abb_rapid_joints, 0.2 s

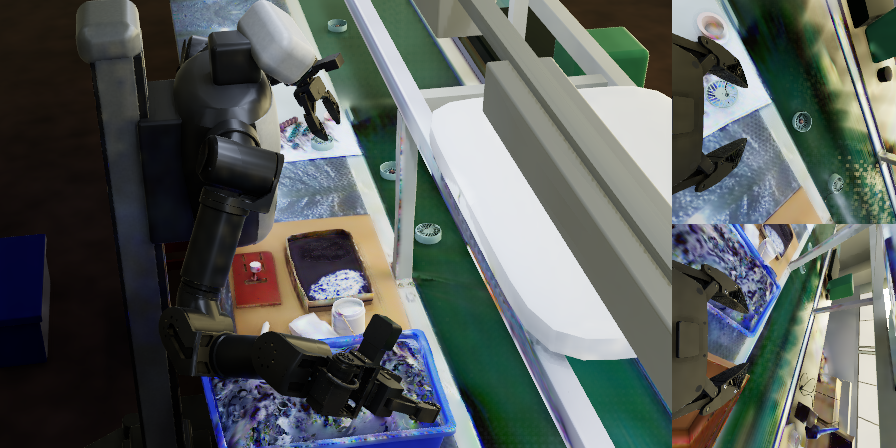R joints 18 -22 -65 -109 4 27 96, 277 -548 209, 71 41 -57, 50 -87 0, 92. L joints 10 47 35 -74 -12 23 -77, 340 645 66, 44 -25 -86, -50 -87 0, 92. Camera -136 -1942 1543, 15 82 -56, 98 -18 0
T_ROB_R: MoveAbsJ [17.8,-22.3,-65.3,-108.6,3.9,27.0,96.0], vmax, fine, tool0;
T_ROB_R: g_MoveTo 92.4;
T_ROB_L: MoveAbsJ [9.7,47.4,35.5,-73.5,-11.7,22.9,-77.4], vmax, fine, tool0;
T_ROB_L: g_MoveTo 92.4;

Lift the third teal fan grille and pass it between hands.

T_ROB_L: MoveAbsJ [8.9,48.1,35.3,-70.1,-11.5,20.8,-77.1], vmax, fine, tool0;
T_ROB_L: g_MoveTo 74.6;
